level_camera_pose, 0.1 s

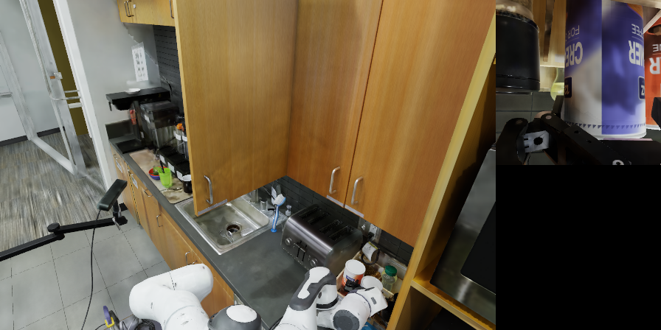R 463 931 765, 55 44 72, -80 1 60, 86. Camera 1096, 0 46 89, 100 0 0
R616733441555544572420501560086

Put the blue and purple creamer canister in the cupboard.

R618733442556542571421500562045
